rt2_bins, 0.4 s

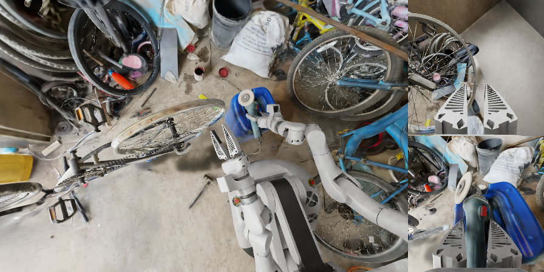R 635 17 465, 56 14 -81, -1 -98 -17, 74. L 512 305 834, 99 17 4, 7 -62 78, 53. Camera 398 392 1416, 18 -5 -98, -23 -97 0

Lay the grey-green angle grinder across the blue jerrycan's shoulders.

0 129 130 129 127 129 128 185 128 128 128 128 128 128 139
